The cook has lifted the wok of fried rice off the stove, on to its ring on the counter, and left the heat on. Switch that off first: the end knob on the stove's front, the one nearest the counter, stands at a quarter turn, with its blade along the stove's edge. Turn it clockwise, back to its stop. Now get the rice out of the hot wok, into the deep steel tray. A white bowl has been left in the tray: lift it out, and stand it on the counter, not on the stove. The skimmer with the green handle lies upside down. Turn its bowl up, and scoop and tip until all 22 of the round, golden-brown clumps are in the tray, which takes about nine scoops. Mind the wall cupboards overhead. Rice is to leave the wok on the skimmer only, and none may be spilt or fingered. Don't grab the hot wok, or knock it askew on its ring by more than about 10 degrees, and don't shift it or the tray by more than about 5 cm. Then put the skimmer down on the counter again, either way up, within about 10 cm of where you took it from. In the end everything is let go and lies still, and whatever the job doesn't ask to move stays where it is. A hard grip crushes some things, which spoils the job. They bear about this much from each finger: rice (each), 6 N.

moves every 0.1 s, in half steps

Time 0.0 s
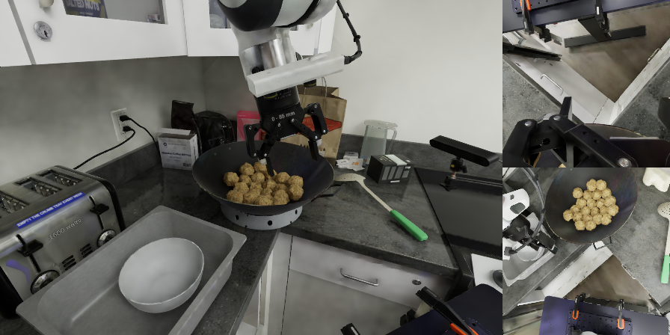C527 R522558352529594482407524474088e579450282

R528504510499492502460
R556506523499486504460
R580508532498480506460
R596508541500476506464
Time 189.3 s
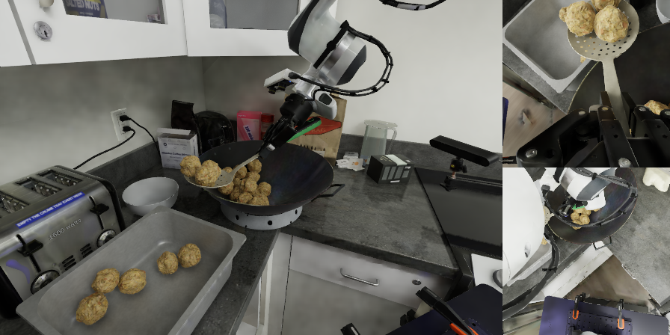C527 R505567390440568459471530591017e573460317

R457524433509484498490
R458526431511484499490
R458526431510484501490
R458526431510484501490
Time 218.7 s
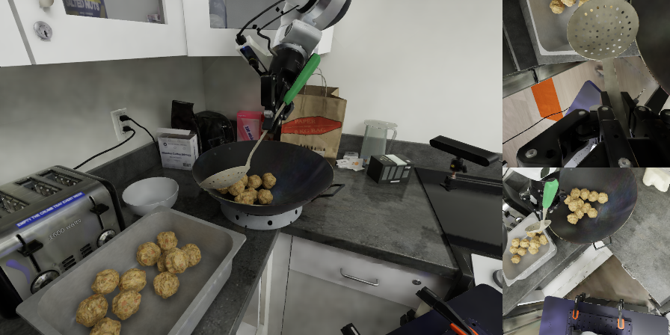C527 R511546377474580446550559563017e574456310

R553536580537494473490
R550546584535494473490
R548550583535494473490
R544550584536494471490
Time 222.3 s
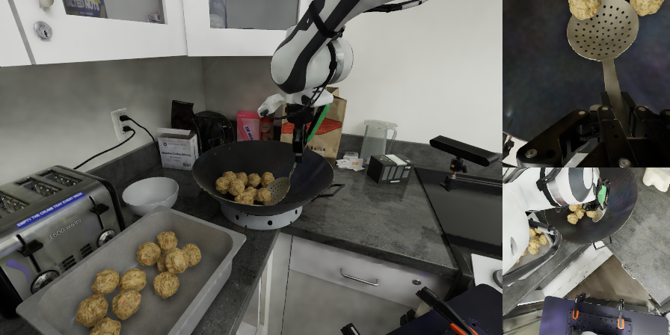C527 R537582416507600504527495596017e572460316

R463496520505496510490
R467496521506496508490
R470494523506496508490
R472494523507498506490
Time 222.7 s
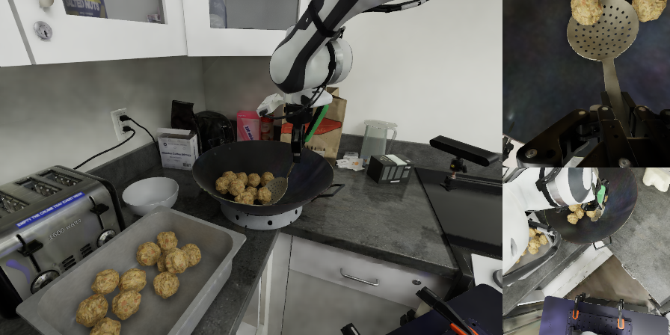C527 R535582416505600504526495596017e572460316

R475496522507498506490
R477496520505500506490
R480496517
R487498515
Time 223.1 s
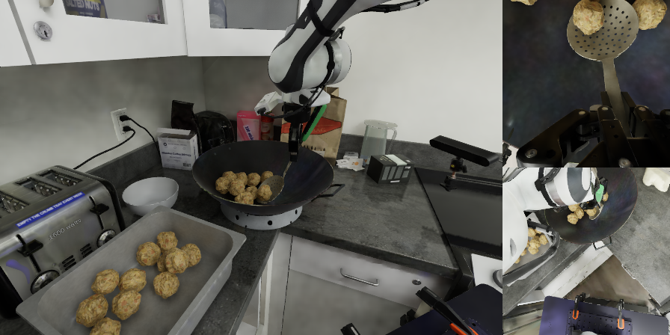C527 R533581417503600506526494596017e571460316

R492500514
R492500512
R493500510
R493502508
R493502508
R497510503497500510490
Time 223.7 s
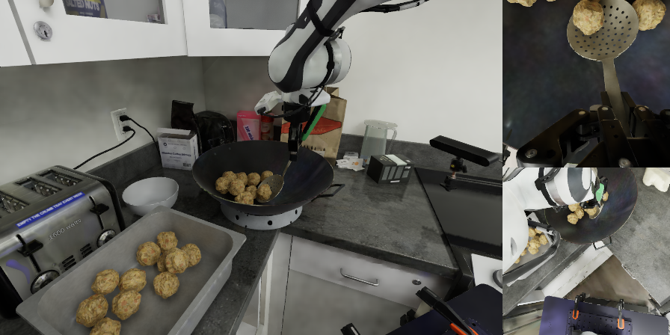C527 R533581418503600506525494596017e571460317

R501518498496498522490
R502524494493498529490
R504526487490496533490
R504526478488496532490
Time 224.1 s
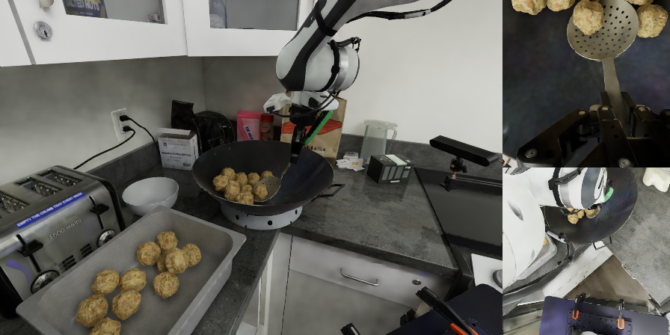C527 R534584419488599502525501597017e574461319

R498524472486496533490
R489524466483496535490
R481524459481496536490
R476516460484494526490
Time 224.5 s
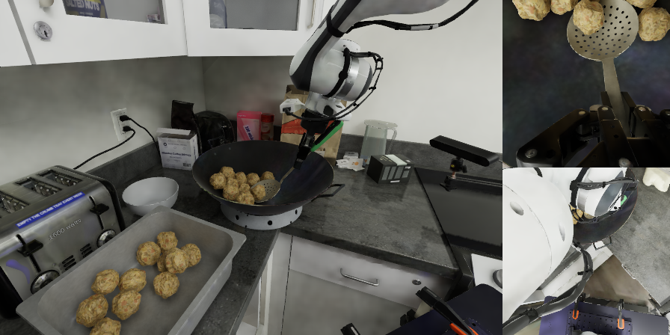C527 R536589419472596498526509596017e577462322

R472510454482494524490
R469504451481494522490
R467502449479494523490
R471498450478494518490
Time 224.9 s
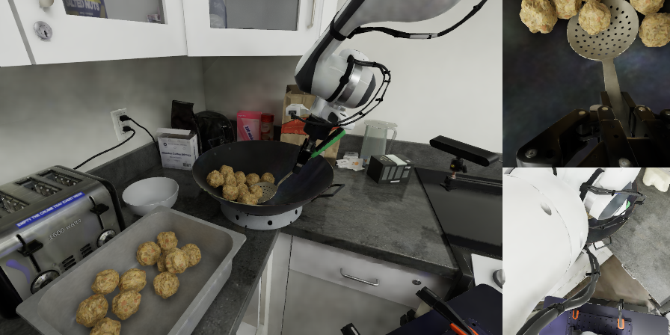C527 R535592418464593496526514596017e578464324

R473496450477492520490
R474496453477492520490
R476496455479494523490
R480494461480494519490
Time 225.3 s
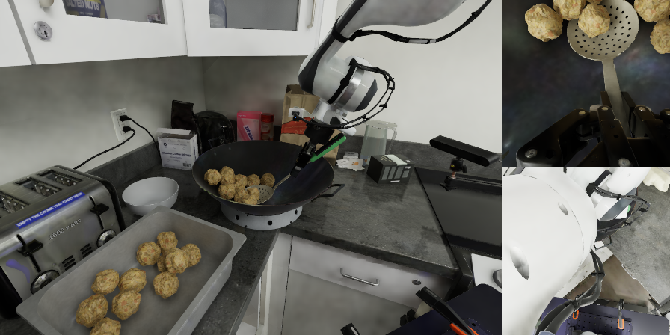C527 R533594415457590491524521595017e579465326

R482490463483494514490
R483486466485494508490
R483484466488492507490
R483484466488492507490
